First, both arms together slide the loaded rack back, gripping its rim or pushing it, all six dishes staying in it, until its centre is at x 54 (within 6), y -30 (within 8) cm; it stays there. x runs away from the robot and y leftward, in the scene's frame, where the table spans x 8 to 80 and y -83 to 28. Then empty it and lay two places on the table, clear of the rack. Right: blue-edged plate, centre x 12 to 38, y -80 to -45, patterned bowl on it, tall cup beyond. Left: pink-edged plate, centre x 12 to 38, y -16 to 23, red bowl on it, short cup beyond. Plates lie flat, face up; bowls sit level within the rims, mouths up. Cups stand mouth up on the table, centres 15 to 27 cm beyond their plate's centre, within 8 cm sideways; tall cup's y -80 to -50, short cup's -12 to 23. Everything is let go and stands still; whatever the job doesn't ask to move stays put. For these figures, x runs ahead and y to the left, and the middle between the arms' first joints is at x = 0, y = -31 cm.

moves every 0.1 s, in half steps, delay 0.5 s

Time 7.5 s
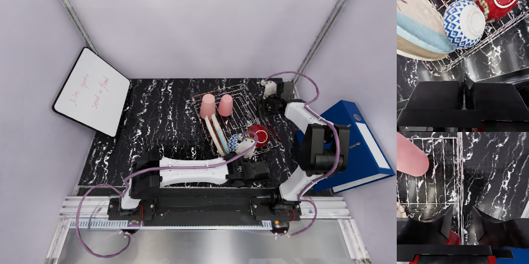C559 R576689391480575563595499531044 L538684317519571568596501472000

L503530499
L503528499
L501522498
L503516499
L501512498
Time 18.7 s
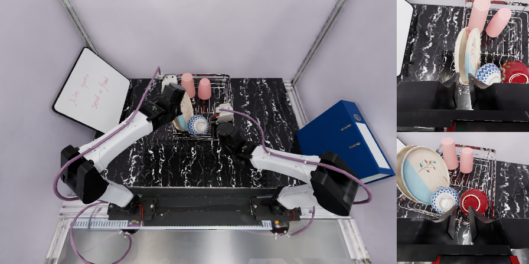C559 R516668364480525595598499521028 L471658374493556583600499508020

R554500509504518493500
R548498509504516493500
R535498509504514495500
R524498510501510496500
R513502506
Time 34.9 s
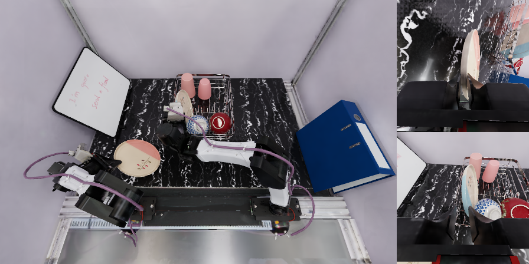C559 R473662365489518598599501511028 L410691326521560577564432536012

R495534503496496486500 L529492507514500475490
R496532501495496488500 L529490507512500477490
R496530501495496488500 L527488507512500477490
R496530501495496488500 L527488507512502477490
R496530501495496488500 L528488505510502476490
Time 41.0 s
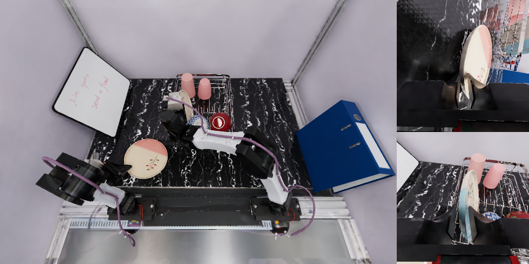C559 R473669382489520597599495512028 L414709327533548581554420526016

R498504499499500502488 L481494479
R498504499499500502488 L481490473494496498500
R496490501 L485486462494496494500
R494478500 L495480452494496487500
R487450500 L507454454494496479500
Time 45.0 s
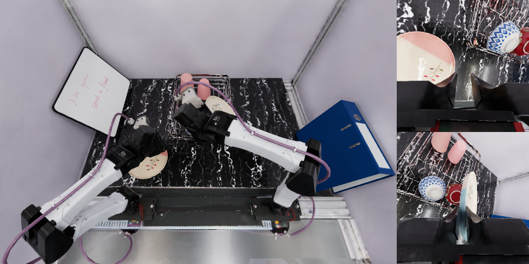C559 R510647357505548588580445525012 L459680340512570571592466519031

R598480469519510473490 L536500493480488504500
R611494462519508468490 L547498496479490506500
R595482472519508473490 L539502491478490503500
R593482473519508475490 L533504490478490503500
R590488475521508473490 L531504489477490505500
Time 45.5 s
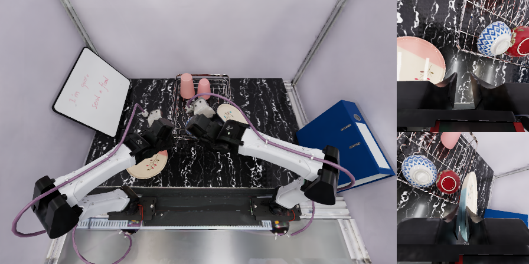C559 R521652351509550586575440527012 L469678345508571570594472519031

R603504468519508468490 L542500493479490508500
R590496477520508471490 L533506488479490506500
R586494480521508475490 L530506486479490508500
R585500479523508476490 L528506486478490510500
R595516474521508473490 L539500491477490512500
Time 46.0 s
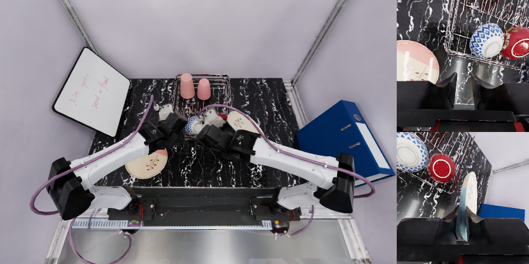C559 R532658345512551585571436529012 L477675349503573568596479518031

R582502480523508476490 L528506486479490508500
R576504485524508478490 L523508482478488510500
R574508486525508481490 L521506481479488512500
R584522481523508480490 L533500490479488514500
R576510487523508480490 L524506485480488510500
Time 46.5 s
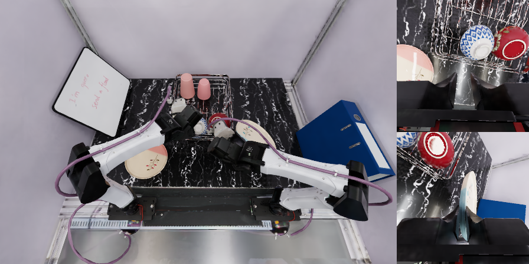C559 R543667339515552584566431531012 L486673353499575566598487517031

R571510489523508480490 L518512483479488512500
R566514492525506481490 L512512481479488514500
R569524489523506480490 L521506488479488514500
R566514492524506478490 L516510484479488512500
R551504500525508481490 L498522480480488510500
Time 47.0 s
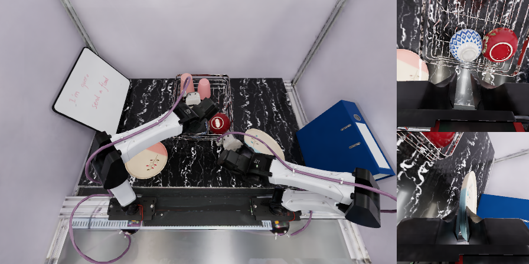C559 R552677333517553583563429532012 L497671357495577564599494515031

R538498506525506483490 L485528476480486508500
R535498509525506481490 L481528479483486507500
R537498510526506479490 L487526483484486505500
R537494510524506478490 L487524483484488503500
R537490510524506478490 L487522483485488501500
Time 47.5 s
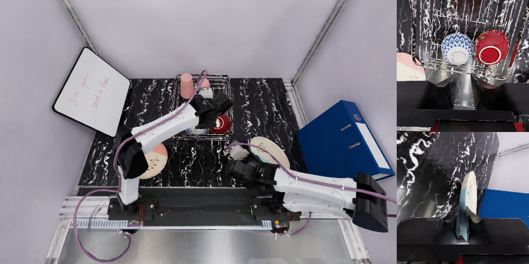C559 R560687329518553583562428532012 L504670361490578562599502514031

R535488509523506480490 L487520481487488502500
R534492507521506480490 L488520484487488502500
R532496504519504481490 L488522486487488502500
R532494504516504482490 L488520486485488501500
R531490502516504484490 L487516483485488499500
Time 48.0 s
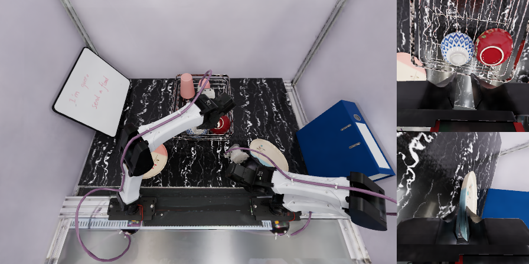C559 R560692329518552584562428531012 L505673361487579560599506514031

R529488501513504485490 L487514483488488498500
R529488501513504485490 L485514482487486500500
R529488501513504485490 L485514481488486498500
R529488501513504485490 L485514481486486498500
R527488502513504485490 L485512481488488498500
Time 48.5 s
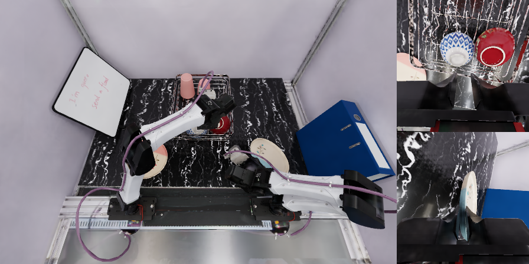C559 R561694330520548585561426528012 L505674362486579560599507513031

R522484503511504487490 L487512483488488498500
R518482504511504491490 L492510485490492499500
R513480504509502490490 L497506489492494498500
R513482504509502490490 L499502491
R511484504507502492490
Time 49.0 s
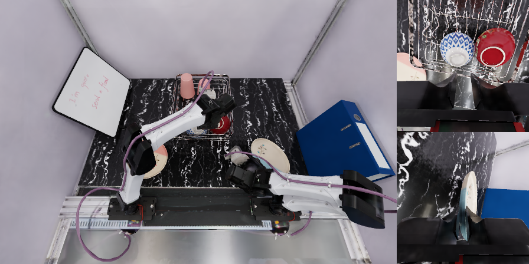C559 R562695330521547586560424527012 L505674362485579559599507514031

R508488502506500494490
R506492502504500495490
R501496503 L501496503
L501496503
L501496503
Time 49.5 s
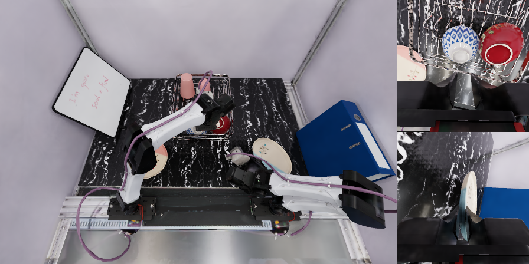C559 R564694330523544587559423524012 L503676360483582554598508519031

hold
L501496503
L499496502
hold
hold
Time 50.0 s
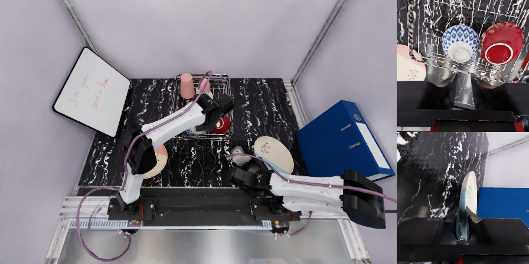C559 R565692330524541588557421521012 L503676359483583554598508519031

hold
hold
hold
hold
hold
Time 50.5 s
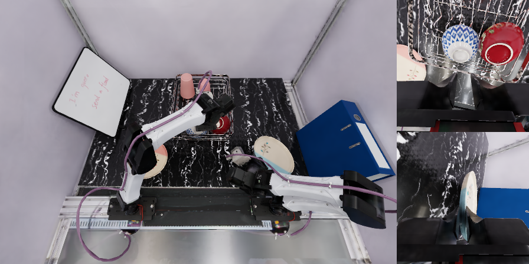C559 R565692330524541588556420522012 L503676359483583554598508519031

R499518497498498499490 L493508508501500503530
R499534497499496497490 L487516515501500503530
R497554497499496496490 L480530523501502504522
R494560500501494496490 L475538525500502506500
R485550501504494501490 L477534524502502507500
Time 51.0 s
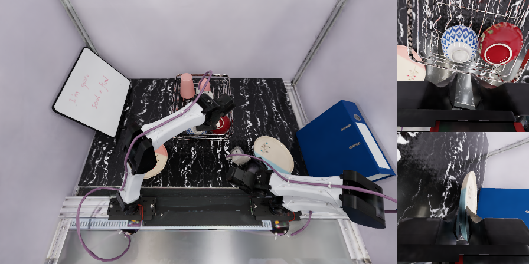C559 R565692330524541588556420522012 L503676360484582554598507519031

R482540505506494508490 L486526523
R475536505503496516490 L490524518
R474536502502496520490 L491522516
R473536500498496520490 L489520513
R471538499497496522490 L492518512
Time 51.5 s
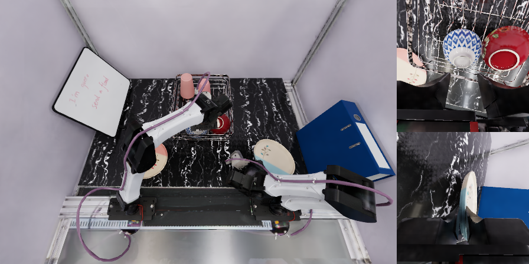C559 R568701329527540588548415524012 L500681363482582554598509518061

R472538497494498525490 L492520510
R472542497494498525490 L492522510
R472544497493498529490 L491524510
R470544495491498529490 L491522508
R470542495490496530490 L493522502
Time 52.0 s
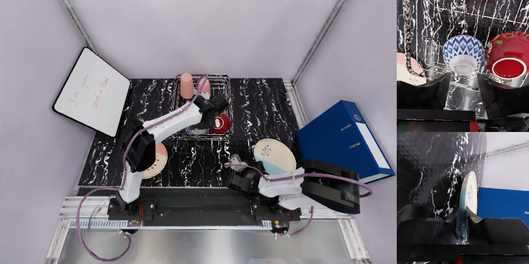C559 R568704330527534590543412521012 L499683366482582555598509518061

R468538494488496532490 L494520500
R468538494488496532490 L496518499
R468536494487498534490 L495518496
R468536494487498534490 L495518496496500505500
R468536494488498532490 L495518496
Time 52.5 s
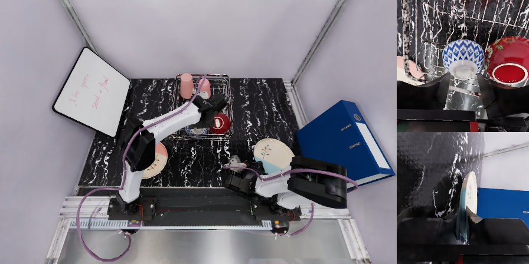C559 R569705331528531591540410518012 L499685368483581556598508518061

R468536494488498532490 L496514499
R469536492486498531490 L497512497
R471534493486498529490 L497512497
R471534493487498527490 L496512499
R473532493486496525490 L498508499
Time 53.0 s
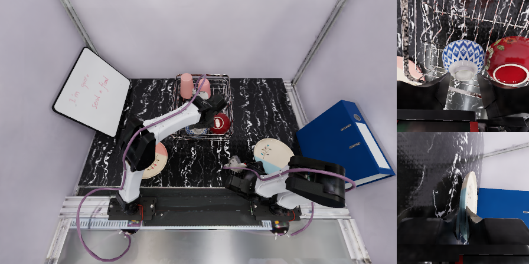C559 R569706331528531591540410518012 L498685368483581556598508518061

R477530494485496520490
R478526495486496517490
R485520495488496511490 L500496500
R490512497492498506490 L500494500
R494506498495498503490 L500494500
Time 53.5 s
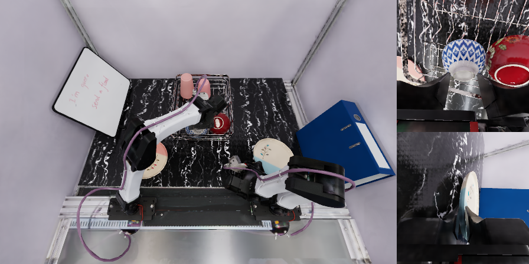C559 R568706331527531591545412516013 L498687368482581555598510517061

L500496500
L500496500
L500496500
L500496500
L500496500
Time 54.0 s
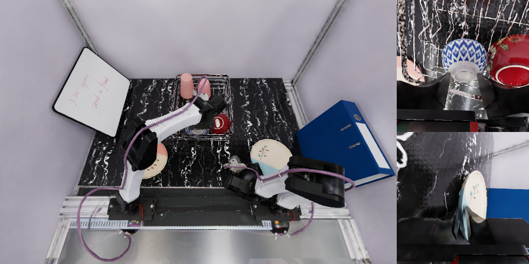C559 R565710330523537590552417521015 L498688368481582555598511517061

L502496501
L502496501
L502496501
L502496501
R499496497496498499531 L502496501503500499460
R497492497496498499531 L502494501503500499460
R496486492496498499529 L502496501503500499460
R494500481485494495507 L502496501502500501460
R500498462482494484500 L502496501502500501460
R514492444484494472500 L500496500502500501460
R530466438485496462500 L499484502
R555438442490500453500 L497474503
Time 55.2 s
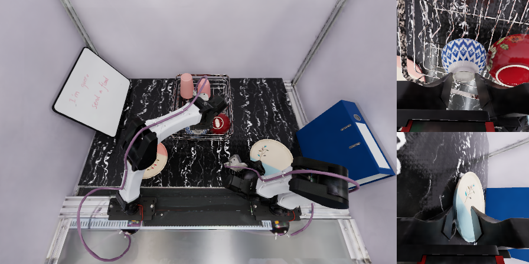C559 R565707331523533591556419515041 L498688368481582555598511517050

R574426459496504448500 L494470504
R565388502498502453500 L489444507
R545352542503498457500 L486420512
R542366552508494456500 L487426513
R532374569505490458500 L481406515504500495490
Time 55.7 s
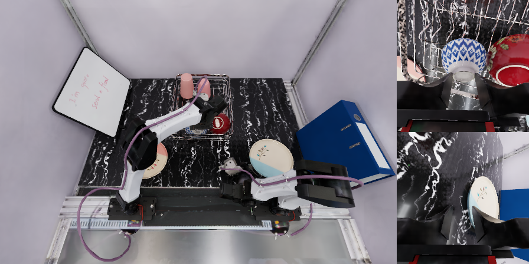C559 R552707323511544589570433525045 L498687368481582555598511517050

R530398575496484453500 L474394510
R521402585490486465500 L475390507500504479490
R506396584490484484500 L482398505500508462490
R500410571489480490500 L486438491495512452490
R506432559482480490500 L500458487493516443490
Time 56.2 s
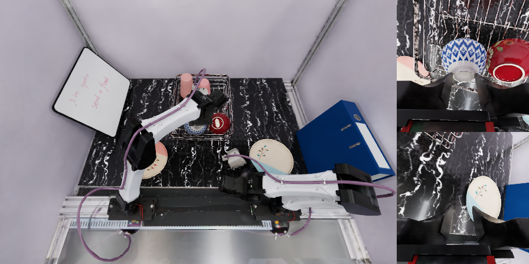C559 R548693324508551586582448524045 L497680369481581555598511518050

R512448552479482493500 L522468490498520436490
R512456548476484496500 L537472495499522430490
R513464544475486498500 L544468502503522427490
R510472539474486502500 L547460505505522426490
R514478534473486504500 L549454505508522425490
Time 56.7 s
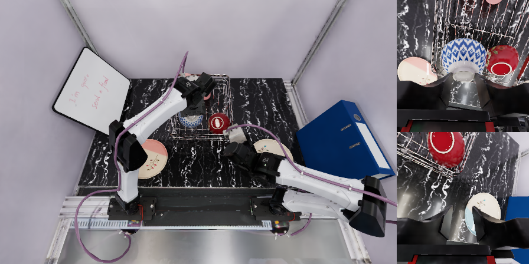C559 R542677338496557582589464529045 L490665370490583555598500518050

R515484530473486506500 L549448505508524423490
R516488528470488507500 L549444503508524423490
R513492525469490511500 L549440503511524421490
R512494523468490513500 L549438503511524420490
R512498521470492515500 L549434499511524420490
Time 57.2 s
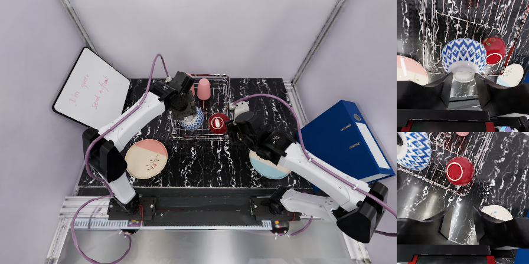C559 R534664349476561575593493536045 L488664368518585550595472514050

R513498519469492517500 L549428499512526418490
R510500520469492519500 L547422498512526418490
R508500520470492522500 L544418495513526416490
R506502519470492522500 L540416492515526416490
R506502519471494524500 L538412487515528416490
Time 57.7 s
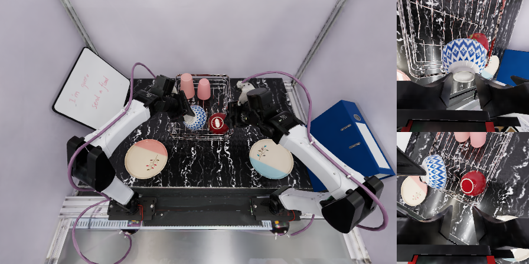C559 R528654359453560564588527539045 L488663367549573547579440511050

R505496525474496527500 L535408484516530417490
R506494527476496528500 L531404483518530418490
R505494529478498529500 L525404481520530420490
R503494530479498531500 L522410478519530422490
R502494532479498531500 L516418476518532424490
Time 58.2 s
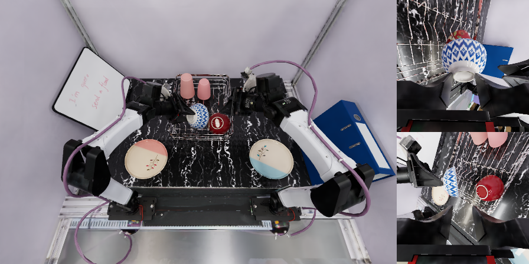C559 R524648364436555553576555535045 L490662367571555544556418511050

R502494534481500534500 L512432475517528442490
R503498537479502533500 L507440473517526459490
R498502537478504535500 L503440472519522475490
R495508536476504534500 L502450473520520483490
R500524532483506520500 L500468475514516490490
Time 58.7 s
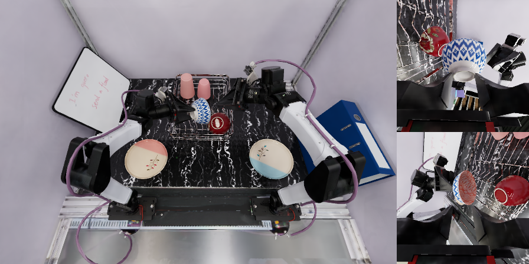C559 R520642368420541543555580525045 L492656367588522542521402508050

R497528528489510509500 L499476479513514492490
R494530523496512499500 L500482481511512493490
R491536520497514495500 L501488485509510497490
R491544520499514491500 L501496490507506498490
R491550520497514489500 L501502496
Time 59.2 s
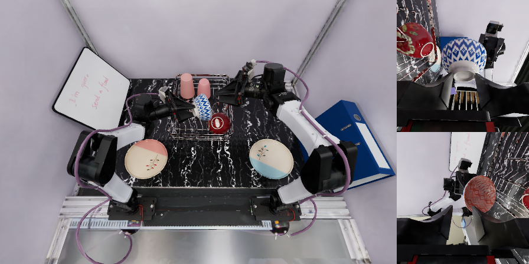C559 R515635371408520534527595514045 L493650367593504537503400505050

R494550525498516487500 L499504502
R495550528498518487500 L499506504
R495554530498518487500 L499504504
R500558532499520485500 L499504504
R505560535499520483500 L501502504
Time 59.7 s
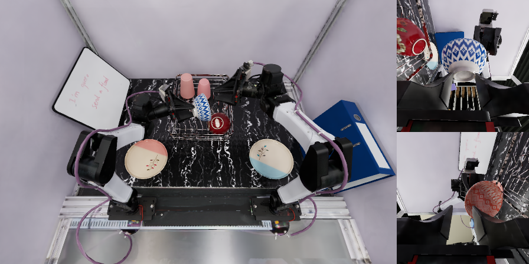C559 R512632370406512532516598510045 L493647364595499531499400499050

R511562537500522481500 L501502504
R511562537500522481500 L501502504
R511562537500520481500
R511562537500520481500
R510560533502518482500
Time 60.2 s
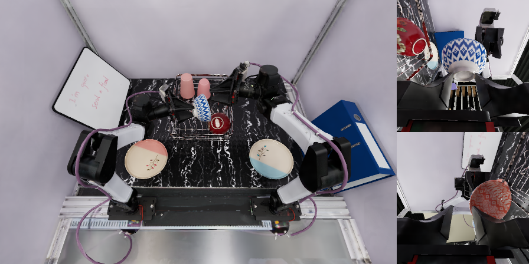C559 R509630369405510530513599509045 L493647364595499531499400499050

R510552526502516482500
R510538520505512485500
R508522513506508487500
R506512508509504492500
R504504506508502496500
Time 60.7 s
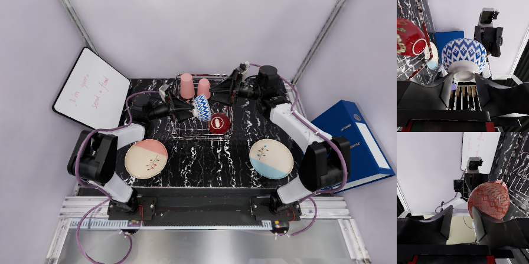C559 R509632371406511532514599507045 L493647364595499531499400499050

R501498503507500498500
R502496501
R500494500
R501494498
R501494498
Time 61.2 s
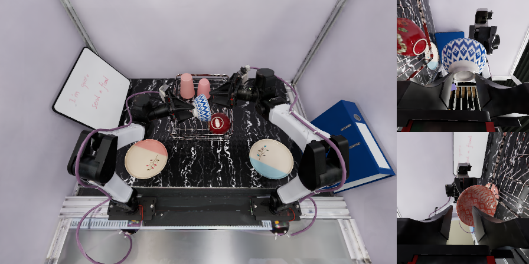C559 R510638373409518538522597506045 L493648364595499532499400500050

R501494498
R499494497
R499494497
R499494497
R501494498
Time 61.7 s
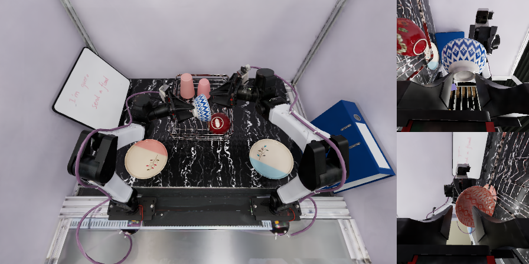C559 R510639373409518538523597508045 L493648364595499532500400500050

R499494497
R499494497
R499494497
R500494500
R489494496499498502500
R479494493500496500500
R467492491500494500500
R458492488500494500500
R463494492
R468498496
R474500502
R473500504
R477500505
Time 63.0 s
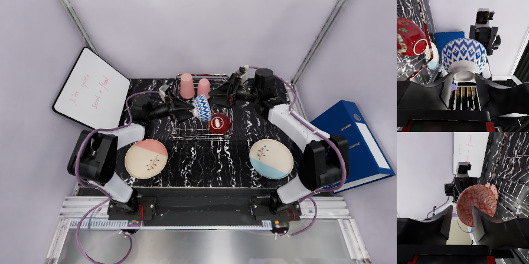C559 R507638372408518535522597508045 L493648364595499532500400500050

R479498506
R481498506
R479498506
R475496505
R481498506
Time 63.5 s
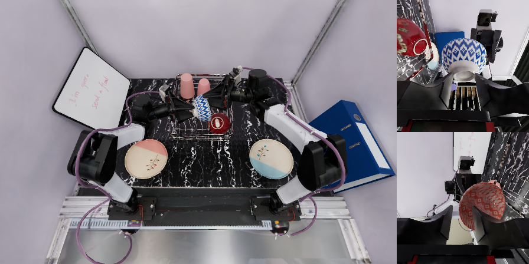C559 R503638369407518533522597507045 L493648364595499532500400500050

R487498508
R492496512
R494496511
R492496510
R493496508
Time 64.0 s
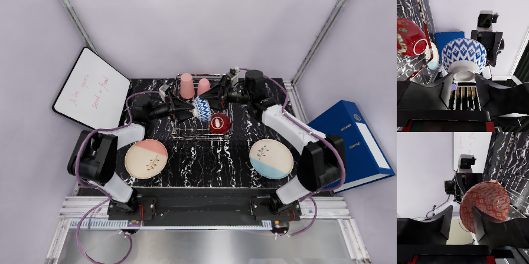C559 R500638368408519533522597507045 L493648364595499532500400500050

R494496504
R497496503
hold
hold
hold
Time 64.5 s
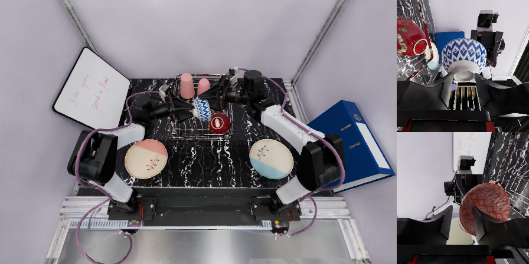C559 R499638369408519535522597507045 L493648364595499532500400500050

hold
hold
R501502498500498500460
R501502496500498500460
R501500496500498500466
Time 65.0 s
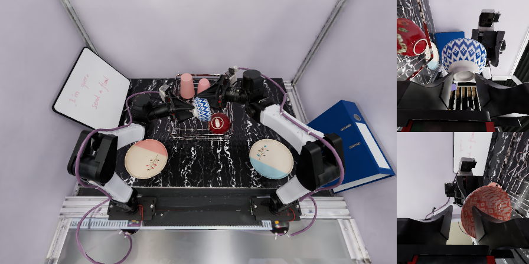C559 R498638370408518536522597508045 L493648364595499532500400500050

R501498496500498500494
R501498496500498500494
R501498496500498500494
R501498496
R501498496
R501498496
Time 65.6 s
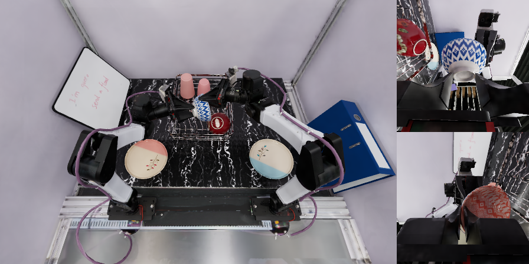C559 R498638370408519536523597508007 L493648364595499532500400499050

R501498496
R501498496
R501500496
R499498496
R501498496
R501500496
hold
R499498496
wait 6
L500500500500500500537
L500500500500500500537
L500500500500500500535
R501494504 L499504497
R501494509506506502495 L499508497
R501494509506506502495 L499508497
R501494509506506502495 L499508497
R501494509504504501495 L482508492
R501496509504504501495 L466508487
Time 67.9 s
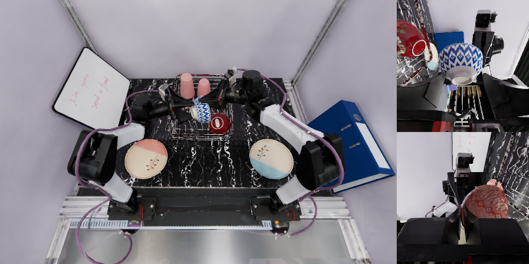C559 R498639368407520533523597506006 L493647364595499531499400498086

R517498512 L450514499505496512500
R535500516 L440518510512494523500
R562506510504502489495 L454522525521492534500
R586512501507502479495 L473524538524494542500
R576514491507500477495 L488522532520496536500
R571512468510496468495 L490530539519494538500
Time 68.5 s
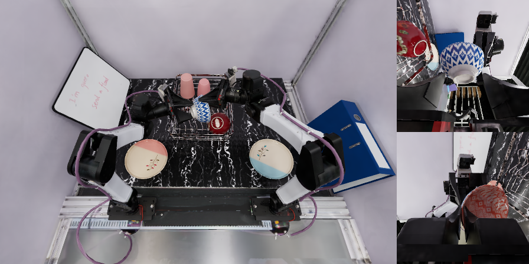C559 R498638369408518534522597508006 L490647365594499533500400499086

R564514451513492460495 L489542547520490542500
R571524443514492450495 L487544561523486547500
R579534439515492446495 L488548570526484550500
R587548444515496442495 L488556570523484554500
R589560445513498439495 L487560567523484554500
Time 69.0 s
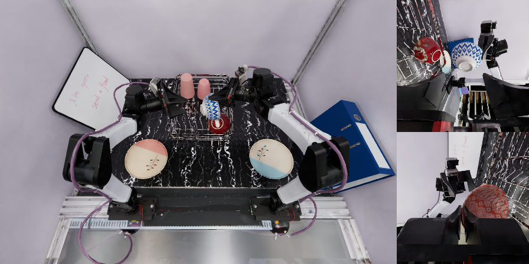C559 R510640372411524539530595510006 L485648371592510539516402487086

R589566445512498439495 L489558566524486556500
R589566445513498439495 L489554566524486554500
R569554457508498454495 L489544547518490542500
R569562457507498454495 L489542547518490542500
R574574455503500453495 L488540551520488542500
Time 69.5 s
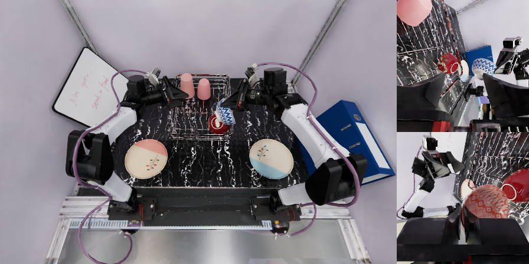C559 R521642364419542541553582522006 L483652383583524551541413474086

R563570462498500460495 L492530544516492535500
R569570457500500456495 L493530548519492538500
R572566458505500453495 L490532551521490540500
R560562463502500461495 L490526543516492535500
R568566459502500456495 L493526548517490537500
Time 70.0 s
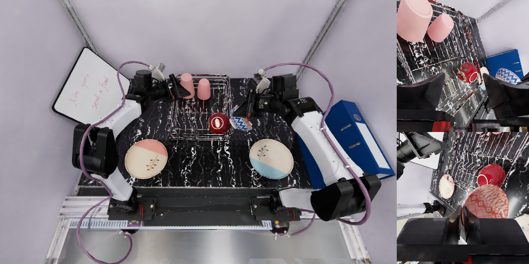C559 R534648357433557548574560531006 L482658393570536561564430468086

R572568460505500453495 L490528551521490540500
R564564466500500460495 L490522545519490533500
R570568460502500456495 L490526549520490536500
R573568463505500453495 L488522555521490538500
R566564467503500459495 L492512552521492532500
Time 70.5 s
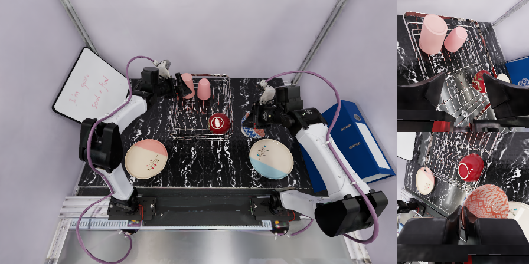C559 R544656351448567553585540533006 L481662402558541570578449465086

R567568467503502457495 L494512557524492535500
R568566472507502454495 L494512559526490538500
R563566474505500458495 L494508557525490533500
R566572471506500456495 L502512566522492530500
R560568477507498458495 L502516570519494525500
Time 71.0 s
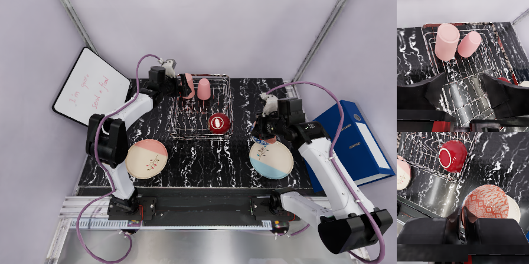C559 R554664345464572559592518535006 L480667410545545577589469467086

R557570479507500458495 L505514575518494523500
R545556485502500467495 L503512556513496517500
R533548494502498475495 L503506530509498511500
R525544502500498481495 L504494514508500507500
R519550500499498483495 L505486510508502502500
